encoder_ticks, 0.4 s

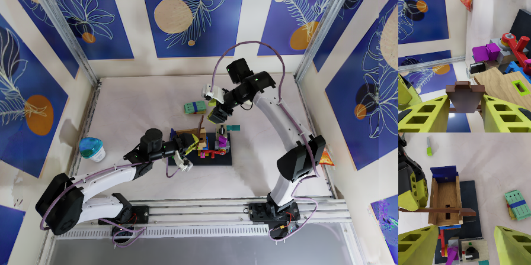R joints 25 100 107 -71 -34 -49, 320 -54 273, 9 67 -74, 99 -13 1, 56. L joints -41 68 31 20 24 103, 233 8 190, 38 -88 -28, -4 29 -96, 31. Camera -169 -15 949, 51 1 -86, -2 -100 -2
2338,3181,3265,1245,1660,1492,56,1577,2824,2397,2275,2325,3220,31

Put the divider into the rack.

2338,3181,3265,1245,1660,1492,56,1570,2806,2380,2342,2323,3215,0
